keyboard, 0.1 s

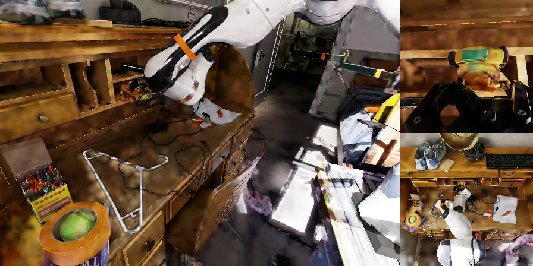R -225 233 763, -71 49 50, -58 -2 -81, 60. Camera 445, 3 48 88, 100 -7 0

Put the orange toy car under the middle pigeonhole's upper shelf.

> a6 w3 x39
